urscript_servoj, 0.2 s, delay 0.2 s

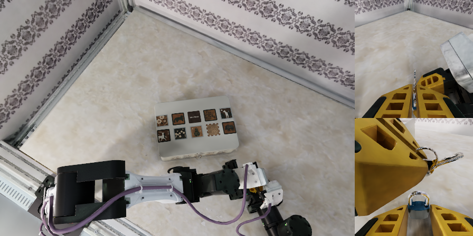R joints 7 117 16 80 -36 -11, 332 -168 18, 68 66 -30, 69 -72 -1, 23. L joints -56 122 67 33 -5 -3, 335 -157 75, 60 -70 -38, -76 -65 1, 1. Camera 164 12 752, 30 16 -94, 49 -87 1
servoj([0.1142, 2.0504, 0.2789, 1.3968, -0.6271, -0.1933]) # right
rq_move(192) # right
servoj([-0.9809, 2.1327, 1.1626, 0.5733, -0.0891, -0.0595]) # left
rq_move(252) # left

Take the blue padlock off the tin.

servoj([0.1066, 2.0497, 0.2590, 1.4142, -0.6368, -0.2091]) # right
rq_move(210) # right
servoj([-0.9666, 2.2107, 1.2401, 0.5618, -0.0784, -0.0392]) # left
rq_move(255) # left
